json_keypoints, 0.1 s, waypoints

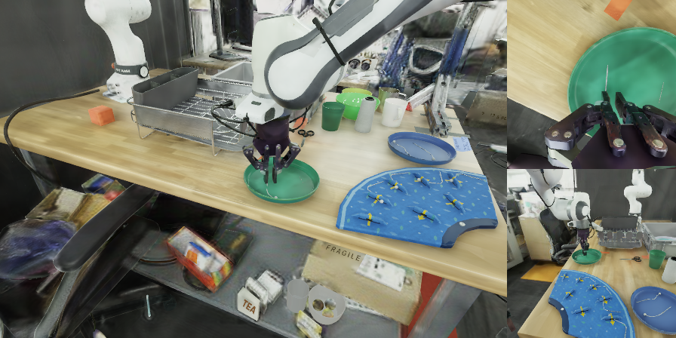R 671 228 23, -2 -1 -100, -32 -95 1, 16. Camera 179 524 414, 75 -38 -54, -44 -90 2
{"arm": {"points": [673.4, 229.1, 142.7, 677.1, 245.0, 22.4, 665.6, 210.9, 23.0]}}

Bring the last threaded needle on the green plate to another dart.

{"arm": {"points": [679.1, 234.8, 134.7, 684.4, 251.6, 14.6, 673.1, 217.7, 14.7]}}
